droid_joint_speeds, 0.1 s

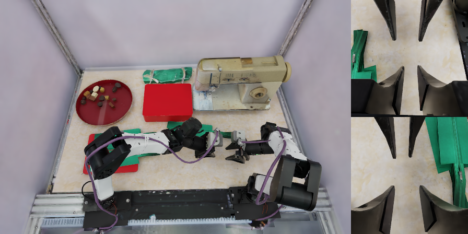R joints -16 68 32 -65 -62 -106, 160 -215 82, 15 87 -46, 99 -15 2, 41. L joints -62 106 62 9 31 21, 164 -151 89, -12 -87 -49, -99 14 0, 22. Camera -168 6 954, 51 0 -86, -4 -100 -2

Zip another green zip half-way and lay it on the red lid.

[0.02, 0.48, 0.34, 0.22, -0.05, 0.08, 0.52, 0.22, 0.29, 0.45, -0.25, 0.15, 0.16, 0.75]
